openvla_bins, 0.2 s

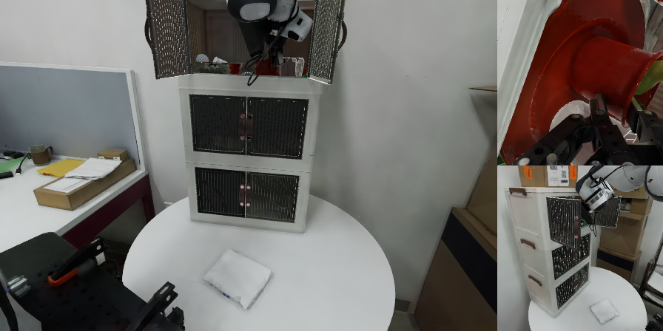R 82 -344 825, 2 28 96, -28 -92 28, 25. Camera 624, 2 -92 -40

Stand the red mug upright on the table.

128 128 128 128 127 128 73
